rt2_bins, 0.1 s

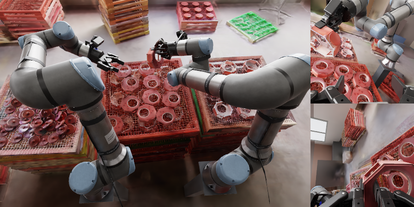R 633 -12 307, 47 76 -45, -10 -46 -88, 21. L 520 166 299, -33 -90 -29, -91 22 35, 88. Camera -123 26 954, 53 -3 -85, -6 -100 0

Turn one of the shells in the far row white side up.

0 122 130 127 150 129 128 255 130 119 124 116 125 123 0
